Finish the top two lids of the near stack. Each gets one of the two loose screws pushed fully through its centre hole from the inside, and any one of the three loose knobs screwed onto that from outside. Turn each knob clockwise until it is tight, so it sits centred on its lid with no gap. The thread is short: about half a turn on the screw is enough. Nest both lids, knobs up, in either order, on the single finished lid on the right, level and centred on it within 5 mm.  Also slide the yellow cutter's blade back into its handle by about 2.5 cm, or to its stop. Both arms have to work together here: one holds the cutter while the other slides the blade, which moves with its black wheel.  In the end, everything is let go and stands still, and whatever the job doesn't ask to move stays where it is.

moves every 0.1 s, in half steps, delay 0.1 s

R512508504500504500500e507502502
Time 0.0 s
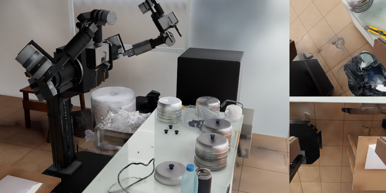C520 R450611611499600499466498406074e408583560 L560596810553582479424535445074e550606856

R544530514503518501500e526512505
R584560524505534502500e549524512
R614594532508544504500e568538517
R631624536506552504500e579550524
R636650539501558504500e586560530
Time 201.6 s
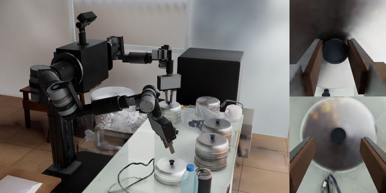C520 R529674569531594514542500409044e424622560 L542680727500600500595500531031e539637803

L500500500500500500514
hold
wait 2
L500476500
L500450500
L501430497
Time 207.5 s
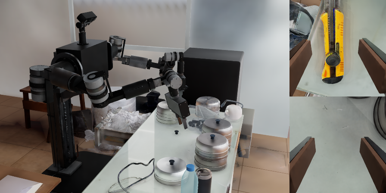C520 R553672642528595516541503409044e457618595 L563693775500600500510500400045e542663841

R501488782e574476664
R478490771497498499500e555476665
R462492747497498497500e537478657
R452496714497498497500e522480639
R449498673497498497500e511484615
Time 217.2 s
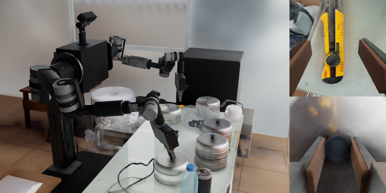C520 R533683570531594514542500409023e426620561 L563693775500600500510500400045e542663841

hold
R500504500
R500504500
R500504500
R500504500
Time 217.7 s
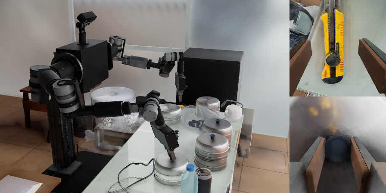C520 R533684570531594514542500409023e426621561 L563693775500600500510500400045e542663841

R500504500
hold
R500504500
hold
R500504500
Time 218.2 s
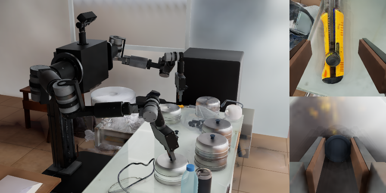C520 R533685570531594514542500409023e426621561 L563693775500600500510500400045e542663841

R500504500
R500504500
R500500500
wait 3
R500500500500500500514
hold
R500500500500500500494
R500500500500500500485
R500500500500500500493
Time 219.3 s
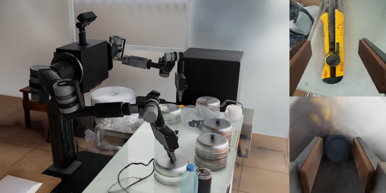C520 R533685570531594514542500409024e426621561 L563693775500600500510500400045e542663841

hold
hold
hold
R500500500500500500520
R500500500500500500520
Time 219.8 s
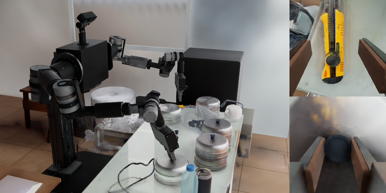C520 R533685570531594514542500409040e426621561 L563693775500600500510500400045e542663841

R500500500500500500507
hold
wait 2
R485466506
R472432511
R469422509
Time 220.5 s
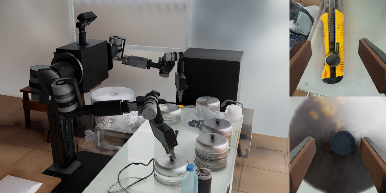C520 R529676572530594514542500409043e423617559 L563693775500600500510500400045e542663841

R469422509
R467422510
R468420512
R483454506
R498488501
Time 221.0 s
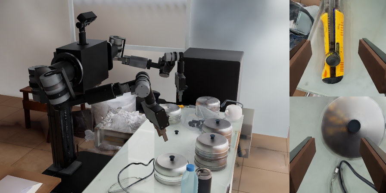C520 R522660574531594514542500409043e418610557 L563693775500600500510500400045e542664842

hold
hold
L502528499e494514507
L504582500500502500500e482538522
L504592505e479544525
L500546506e490522512
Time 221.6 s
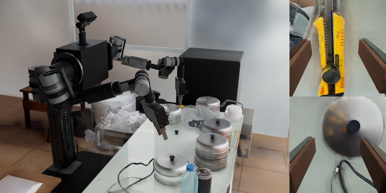C520 R522660574531594514542500409043e418610557 L564706775501600500509500400045e540668844

L499510503
hold
hold
hold
L500500500500502500460
L500500500500502500460
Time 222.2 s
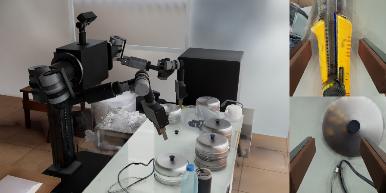C520 R522660574531594514542500409043e418610557 L564707775500600500508500400033e539669845

L500500500500500500468
L500500500500500500468
L500500500500500500468
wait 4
L500468500
L500436500
L501426497
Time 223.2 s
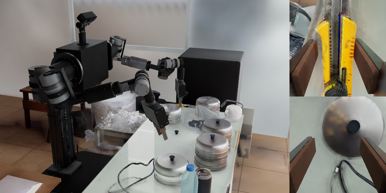C520 R522660574531594514542500409043e418610557 L564699775500600501508501400033e541665843

L501426497
L501426497
L501426497
L501458497
L501490497
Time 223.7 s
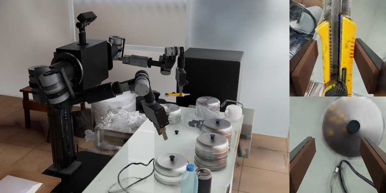C520 R522660574531594514542500409043e418610557 L564683775500600500508500400033e544658839

hold
hold
L498496490500494500490e500498489
L493488460498480501490e498492460
L485480425498466501490e492484428
L478476406500458500490e487478407
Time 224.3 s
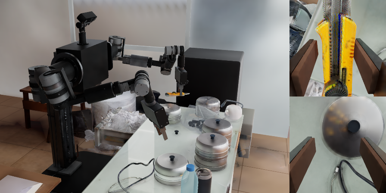C520 R522660574531594514542500409043e418610557 L562681764500600500528500404033e543655829

L471476404500456500490e481476404
L470478419500462500490e481480420
L479486450502478499490e485486448
L492494479500492500490e494494479
L498500494
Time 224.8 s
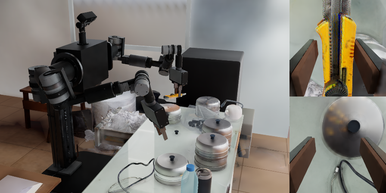C520 R522660574531594514542500409043e418610557 L557677750500600500549500413033e540652814

hold
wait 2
R507502508e506500504
R525510531496502500500e524502512
R545518564493502498500e546506526
R565526600490500497500e566510539
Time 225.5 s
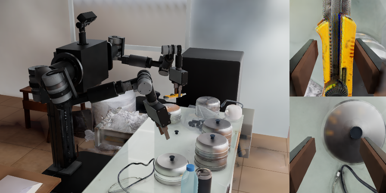C520 R527662581532594511540497409043e425611561 L557677750500600500550500413033e540652814

R579532633489502493500e585514556
R586534667489500489500e592518570
R584532697493498486500e598520585
R578528725497496482500e599524600
R565522749500494478500e595528612
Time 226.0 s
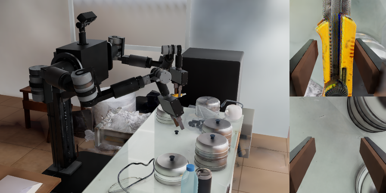C520 R552671634545589504538485409043e449616584 L557677750500600500550500413033e540652814

R548514770506492476500e589528623
R525504783514490474500e577528627
R499494782518488474500e565528627
R476484772521486477500e551526624
R457476751525486480500e540522618
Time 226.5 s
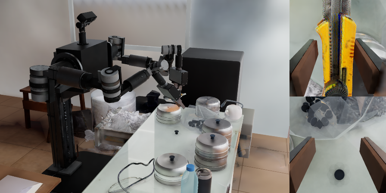C520 R554669707563574522542490410043e466622614 L557677750500600500550500413033e540652814

R447474718524486485500e528518603
R447474678521486488500e518514587
R454478628516490492500e511510564
R470488575509494496500e506506538
R487496528e502502516
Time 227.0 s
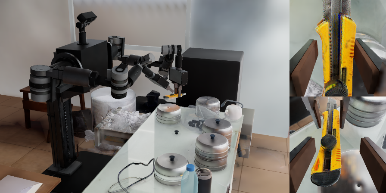C520 R543663742567564538550500413043e471626632 L557677750500600500550500413033e540652814

R498500505
hold
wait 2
R512516504e502510510
R533546515500504500500e502526527
R536554516e502530533
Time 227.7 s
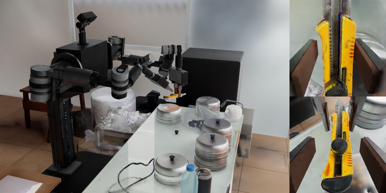C520 R548669744567564537548500412043e471628635 L557677750500600500550500413033e540652814

R516528509e500516517
R503506501
hold
hold
hold
R500500500500500500460
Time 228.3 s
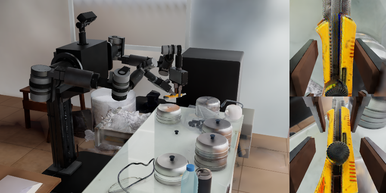C520 R549671745567564537548500412043e471630637 L557677750500600500550500413033e540652814

R500500500500500500460
R500500500500500500478
R500500500500500500478
R500500500500500500478
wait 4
R495500498
R490500495
R493500498
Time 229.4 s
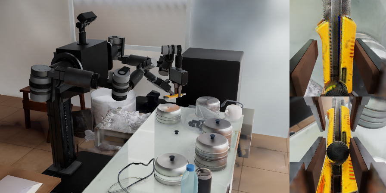C520 R548671744567564537548500412023e471630637 L557677750500600500550500413033e540652814

R495500498
R492500496
R492500496
R492500496
R492500496
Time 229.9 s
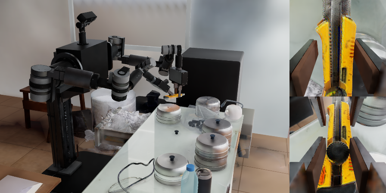C520 R546671743567564537548500412023e471630635 L557677750500600500550500413033e540652814

R494500496
R495500498
R495500498
R495500498
R495500498
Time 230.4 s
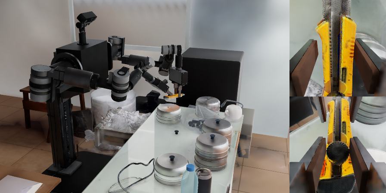C520 R545671743567564537548500412023e471630634 L557677750500600500550500413033e540652814

R495500498
R495500498
hold
R497500499
R495500498
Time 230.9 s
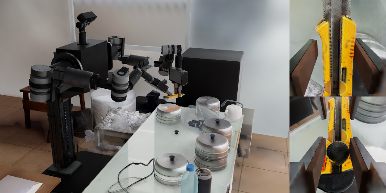C520 R544671742567564537548500412023e471630633 L557677750500600500550500413033e540652814

R495500498
R495500498
R495500498
hold
hold
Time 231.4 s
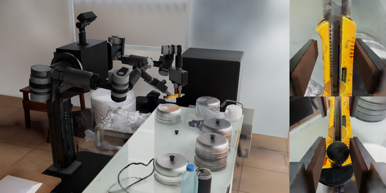C520 R543671742567564537548500412023e471630633 L557677750500600500550500413033e540652814

hold
hold
hold
R500500500500500500507
hold
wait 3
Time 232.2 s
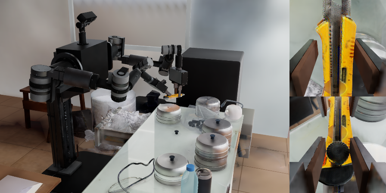C520 R543671741567564537548500412023e471630632 L557677750500600500550500413033e540652814

R500500500500500500515
R500500500500500500515
R500500500500500500506
hold
hold
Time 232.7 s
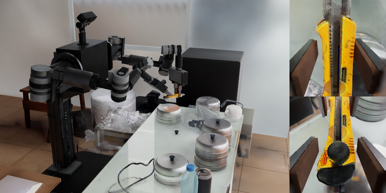C520 R542670741567565537548500412037e471628631 L557677750500600500550500413033e540652814

hold
R489466493
R479432489
R473420485
R470422481
R470424481
R468424482
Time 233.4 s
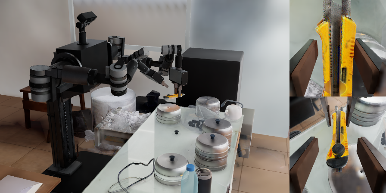C520 R534650737567565537548500412037e471619628 L557677750500600500550500413033e540652814

R481456490
R497488497
hold
hold
L506504511500506500490e504502511
L517518539500520500490e511514541
